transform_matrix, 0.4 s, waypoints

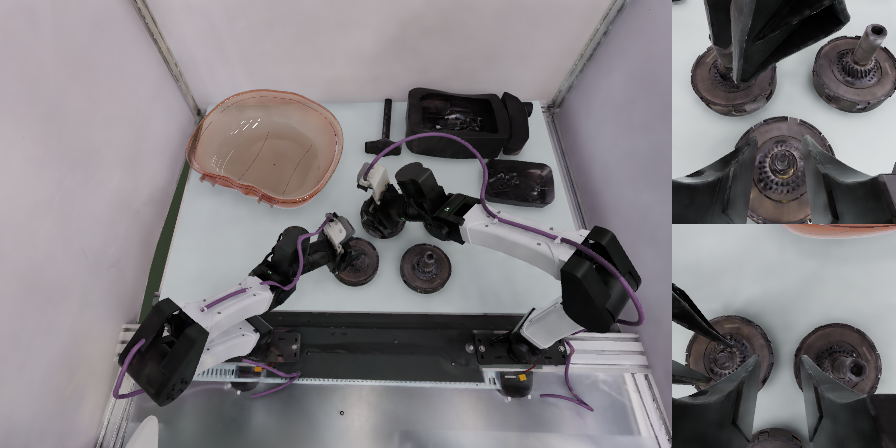R 281 39 156, 37 74 -55, 90 -44 1, 34. L 221 74 117, 51 -81 -29, -85 -53 1, 37. Camera -156 64 950, 46 6 -88, 2 -100 -6
right matrix: 0.234 0.899 0.372 0.281 0.503 -0.439 0.745 0.039 0.832 0.013 -0.555 0.156; gripper: 0.034
left matrix: 0.158 -0.847 0.507 0.221 -0.242 -0.531 -0.812 0.074 0.957 0.006 -0.289 0.117; gripper: 0.037

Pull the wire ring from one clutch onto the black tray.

right matrix: 0.266 0.897 0.354 0.278 0.522 -0.442 0.729 0.045 0.810 -0.009 -0.586 0.124
left gripper: 0.036
